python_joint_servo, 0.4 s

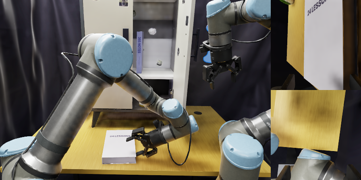R joints -20 -41 -109 -132 77 63, 205 -364 384, 17 -26 -95, 13 -95 28, 88. L joints -147 -126 -94 -103 127 -73, 261 7 61, 17 86 -49, 3 -50 -86, 88. Camera -560 -1 585, 96 -1 -28, -1 -100 1
right.servo_j([-0.341, -0.713, -1.894, -2.297, 1.350, 1.100])
right.gripper.move(0.088)
left.servo_j([-2.564, -2.203, -1.647, -1.797, 2.210, -1.278])
left.gripper.move(0.088)

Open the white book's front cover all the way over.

right.gripper.move(0.087)
left.servo_j([-2.551, -2.149, -1.679, -1.811, 2.217, -1.263])
left.gripper.move(0.083)
